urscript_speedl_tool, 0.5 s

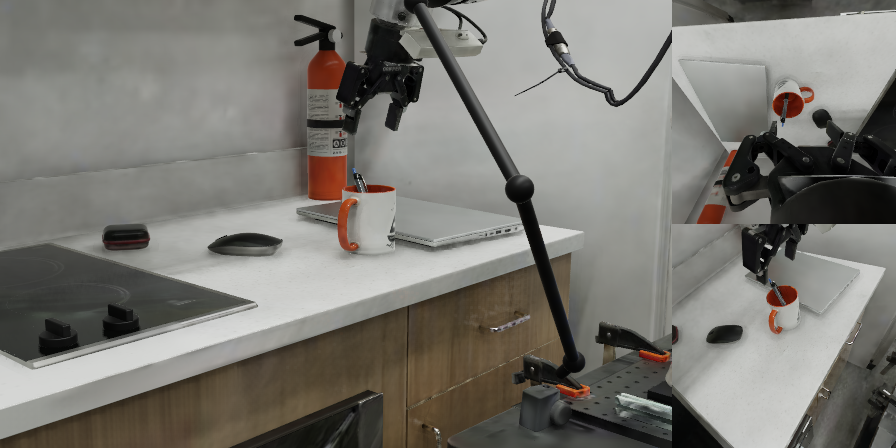R 51 128 1350, -22 95 22, -72 0 -69, 83. Camera 316, 0 20 98, 100 0 0

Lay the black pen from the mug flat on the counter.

speedl(in_tool([-0.001, -0.001, 0.000, 0.00, 0.00, 0.00]), a=5)
rq_move(0)
